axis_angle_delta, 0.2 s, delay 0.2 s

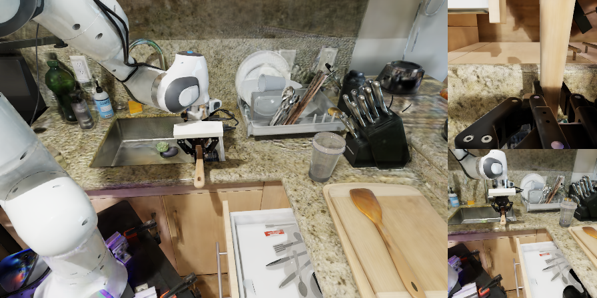R 409 105 240, -1 -4 -100, -81 59 -2, 23. Camera 53 -447 779, 51 61 -61, 77 -64 0

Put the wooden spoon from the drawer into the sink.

position: -0.2 8.5 -0.2; rotation: 0.98 -0.16 -0.12 2.7; gripper: 0.0
